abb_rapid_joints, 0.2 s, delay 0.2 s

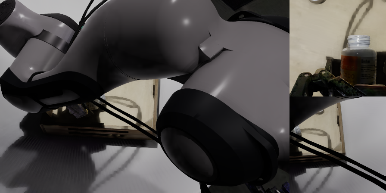R joints 12 51 7 -80 -22 115 -42, 663 133 29, -12 -31 -94, -94 33 1, 87. Camera 160 278 806, 47 -30 -83, -54 -84 0
MoveAbsJ [11.6,51.0,6.7,-79.8,-21.8,115.1,-42.4], vmax, fine, tool0;
g_MoveTo 86.8;

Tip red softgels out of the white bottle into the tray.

MoveAbsJ [12.2,51.9,6.2,-78.5,-22.2,114.4,-41.9], vmax, fine, tool0;
g_MoveTo 87.5;
